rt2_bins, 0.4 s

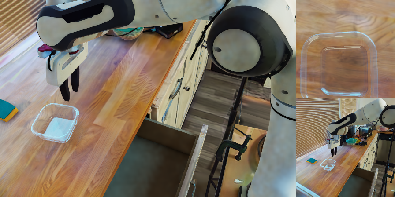R 625 -90 303, 0 26 -97, 11 -96 -26, 53. Camera 207 363 928, 22 -62 -75, -94 -34 0

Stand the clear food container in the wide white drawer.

0 137 134 128 130 128 129 98
